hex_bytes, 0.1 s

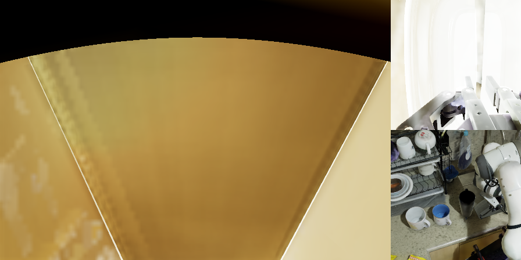R -50 1494 1048, 3 99 -12, -98 1 -21, 23. Camera 1510, 0 64 77, 100 0 0

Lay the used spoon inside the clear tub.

8167FE760800800800BBB
